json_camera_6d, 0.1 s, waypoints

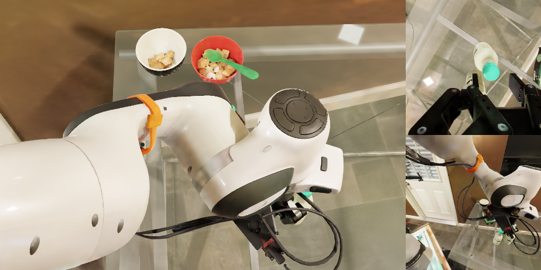R 110 115 924, 0 42 91, -60 -73 34, 48. Camera 1076, 0 -42 -91
{"arm": {"position": [0.110, 0.115, 0.924], "rotation": [-0.801, 0.543, -0.254, -0.599, -0.727, 0.336], "gripper": 0.048}}

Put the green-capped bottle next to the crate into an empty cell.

{"arm": {"position": [0.107, 0.129, 0.950], "rotation": [-0.787, 0.558, -0.264, -0.617, -0.712, 0.334], "gripper": 0.044}}
